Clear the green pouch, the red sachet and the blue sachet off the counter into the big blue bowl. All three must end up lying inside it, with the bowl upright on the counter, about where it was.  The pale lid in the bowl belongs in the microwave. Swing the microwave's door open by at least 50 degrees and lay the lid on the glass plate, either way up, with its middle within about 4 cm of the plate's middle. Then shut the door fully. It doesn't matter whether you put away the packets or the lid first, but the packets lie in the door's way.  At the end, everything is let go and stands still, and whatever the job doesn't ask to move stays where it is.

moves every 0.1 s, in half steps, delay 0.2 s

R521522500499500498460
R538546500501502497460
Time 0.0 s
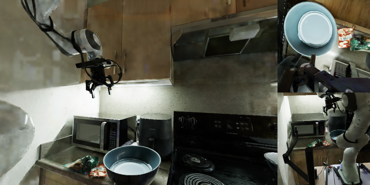C496 R452500399521598499403521508088e426433280

R557564501501502497460
R571574500502502495460
R577576499501500493460
R577574499501500493460
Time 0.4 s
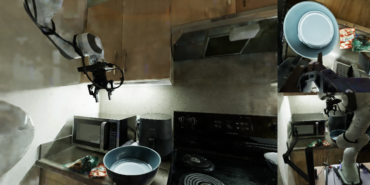C496 R456507399521598499403521509059e426433281

R574572498501498493467
R574570498501498493476
R572570499501498493485
R574570498501498493494
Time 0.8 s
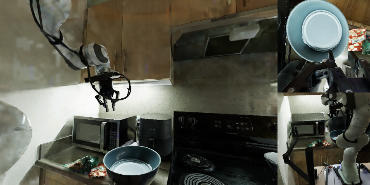C496 R466519399523597500403523511023e428432283

R575572500501498493500
R574570498499498494500
R575572500499498494500
R575572500499498494500
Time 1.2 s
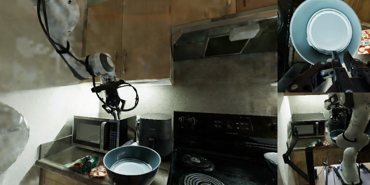C496 R476530399526597500404525512016e430432287

R573572501501498493500
R573574501501500493500
R573574501501500493500
R572572502501502493500
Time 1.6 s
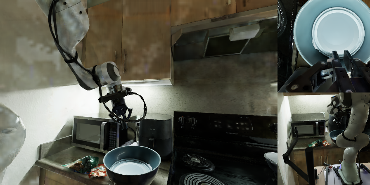C496 R487542398528596500405528511016e434432294

R572574502501502493500
R573574504502504495500
R572574502502504495500
R570576503502504495500
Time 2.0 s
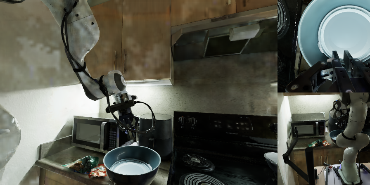C496 R495552398530595500405530511016e438433301

R568578504501504493500
R563576507502502495500
R549556510
R541548512
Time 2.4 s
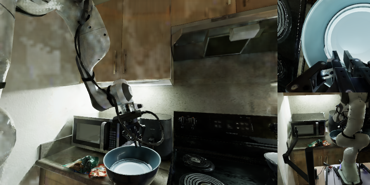C496 R503563397532595500406531512016e443435308

R536540512
R533536511
R531532511
R531528511
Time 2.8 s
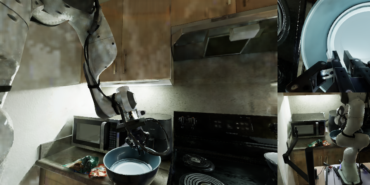C496 R507571397531595500406531512016e448438314

R528522510
R526520511
R525518509
R525518509
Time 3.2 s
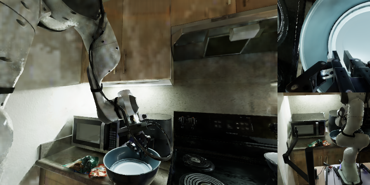C496 R509575397531595500406531512016e450439316

R525516509
R523510508
R519506510
R516502509
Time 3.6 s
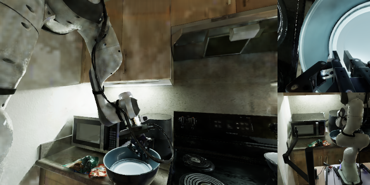C496 R510577397531595500406531512016e451440318

R516500509
R515498508
R515498508
R515500506
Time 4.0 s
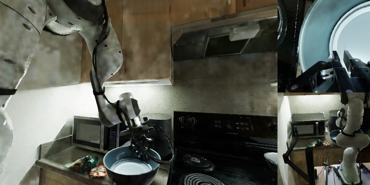C496 R510577398532595500406532512016e452440319

R509502504
R505502502
hold
hold
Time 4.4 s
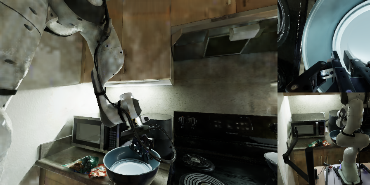C496 R512577398533594500406532513016e452441319

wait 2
R507528501
R515552503
R515554503
R521562505
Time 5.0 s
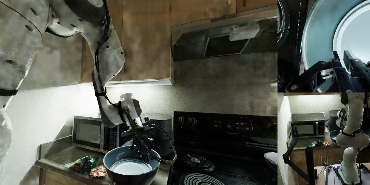C496 R513579399533594501406533513016e454442321

R520558507
R520554507
R515540508
R515532506
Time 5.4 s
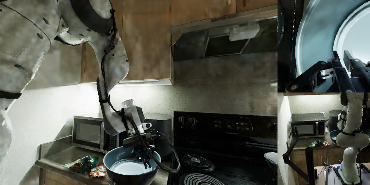C496 R515588399533595500406532513016e457445325

R513526507
R512522505
R509520504
R508518502
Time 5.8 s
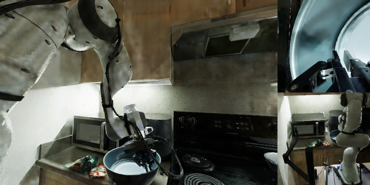C496 R517593399532595500406532513016e460448329

R506516503
R507516505
R507516505
R505510504
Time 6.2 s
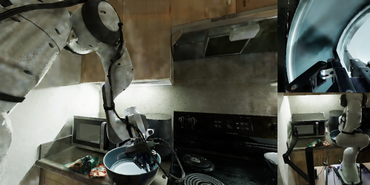C496 R518595399532595500406532513016e461450330

R504506503
R503506501
R502504499
R502506499
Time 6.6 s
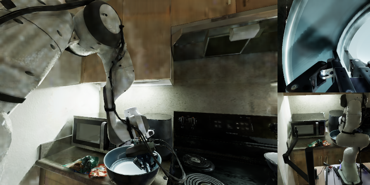C496 R518596400532595501406532513016e462451331

R502504499
R502504499
hold
hold
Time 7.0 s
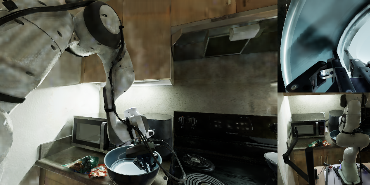C496 R518597399533594500406532513016e462451332

hold
hold
hold
R500500500501500502484
R500500500501500502484
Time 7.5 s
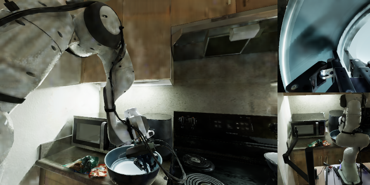C496 R518597399533594500406533513016e462451332

R500500500501500502487
R498500501501500502491
R498500501501500502491
R498500501501500502491
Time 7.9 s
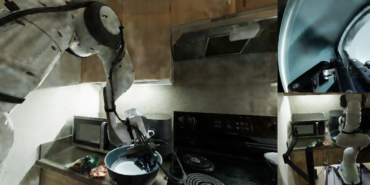C496 R519597399533594501406532513009e462451332

hold
hold
hold
hold
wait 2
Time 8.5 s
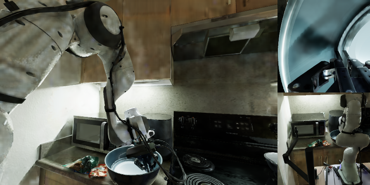C496 R519597400533595501406532513009e462451332

hold
hold
R495468498495500512491
R490438499491500521491
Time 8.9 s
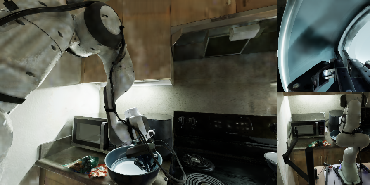C496 R518597400531595501406531514009e463451331

R495398487492508527492
R501366472496518527492
R499344457501528527493
R495336446504534528494
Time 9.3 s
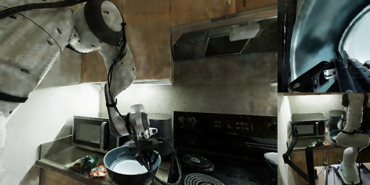C496 R518589400518598499403518518006e462448326

R472340449503538526495
R452348453503540526495
R419360469501540518496
R395368479499540510496
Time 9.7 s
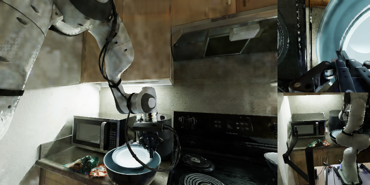C496 R517568396504600501407503537005e455440314

R375378488496542502496
R361388491496544500496
R354392491495544498496
R356396490495544498496
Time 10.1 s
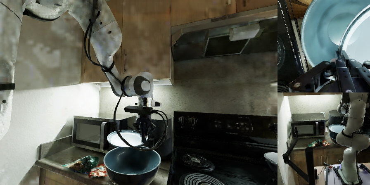C496 R503550398499600502415498553005e444435306

R361400491496546497496
R366402496496546497496
R382418500496544497496
R398432505495540498496
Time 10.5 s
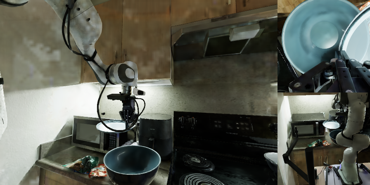C496 R482536401499600502427498568005e433433298

R412442514496538500496
R439456510496530500496
R445460521496530500496
R444462531496530500496
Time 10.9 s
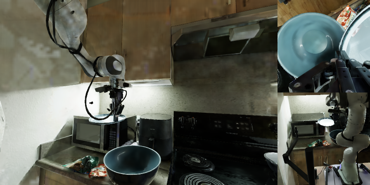C496 R467529405500600502438498579005e427433294

R435462544496532500496
R445468537494526501496
R448476546494526501496
R455482556494526501496
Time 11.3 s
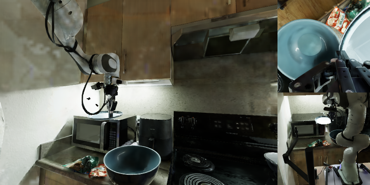C496 R459525411500600503448498585005e427433296

R453484569494528501496
R466486555493524499496
R471490559492524498496
R473492563491526496496
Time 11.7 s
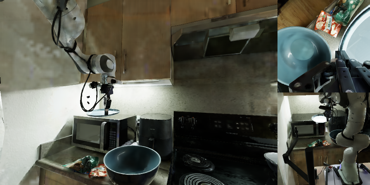C496 R450523421498600504457496590005e431434303

R468492574491528496496
R474494562491522496496
R474494564491522496496
R474494569491524496496
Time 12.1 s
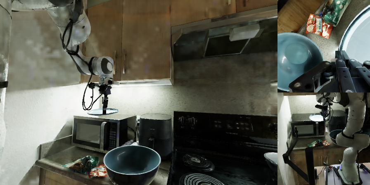C496 R445523430497600503465496594005e435435310

R470494578492526493496
R475494563493522495496
R473496567493522495496
R473494572493524495496
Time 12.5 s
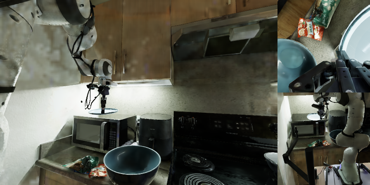C496 R439524441497600503474496597005e441439321

R469494581493526492496
R476494565493522492496
R475498571493524492496
R475498575493526492496
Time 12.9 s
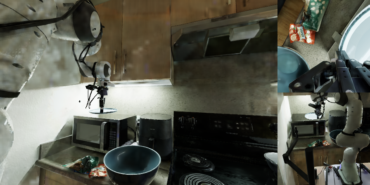C496 R434524451496600503482497598005e443444329

R471496584493528492496
R479496566493522492496
R479506566493520492496
R483512561495520491496
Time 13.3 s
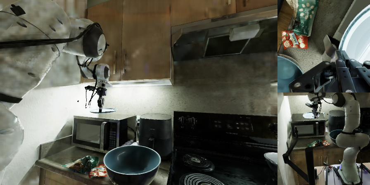C496 R428524461496600502491498600005e444452340

R488510550495518491496
R491516541495514491496
R494518535494510489496
R497516529496508488496
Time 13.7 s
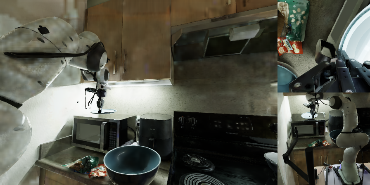C496 R425528469495600501496499600005e443460349

R500508521496508488496
R499506514496508488496
R501504511498508488496
R500504509498508488496
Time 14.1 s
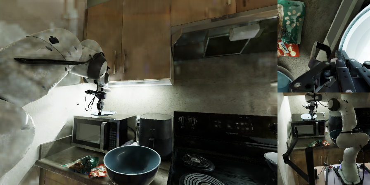C496 R424531473495600501496499600005e442465353

R500504509498506488496
R500504509498506488496
R501506511498506488496
R502502508498506488496
